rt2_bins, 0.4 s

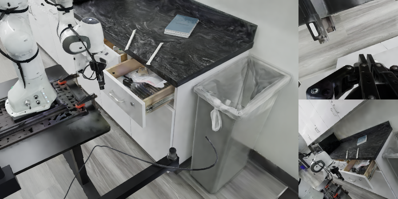R 283 -61 -49, 3 0 -100, 31 95 1, 7. Camera -127 -1060 762, 43 63 -65, 82 -57 0

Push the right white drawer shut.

0 141 129 95 129 118 127 233
